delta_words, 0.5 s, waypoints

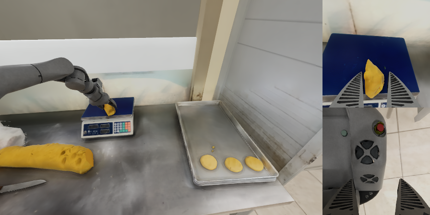R 254 1049 -76, 0 100 -2, 100 0 1, 119. L -336 496 688, 4 84 54, 99 -11 9, 68. Base. Camera 648, 0 59 81, 100 0 0

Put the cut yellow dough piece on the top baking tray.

R right 0 L left 2 down 7 away 1 tipaway 0 close 23 B500500500
